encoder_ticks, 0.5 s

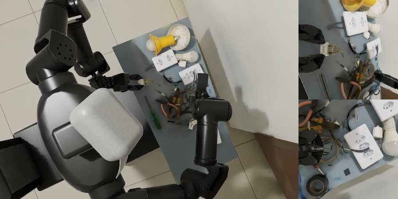R joints -59 -24 73 -90 -60 79 -1, 422 -56 56, 9 15 -99, 87 -50 0, 4. L joints -34 58 -117 -120 52 -19 61, 225 126 32, 70 -25 -67, -33 -94 1, 23. Camera 217 -17 1257, 0 4 -100, 90 -44 -1
1374,1777,2876,1028,1367,2952,2033,4,1661,2711,712,685,2637,1829,2743,23

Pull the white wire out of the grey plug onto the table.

1382,1777,2922,1067,1411,2890,2073,0,1675,2689,716,730,2641,1809,2729,11
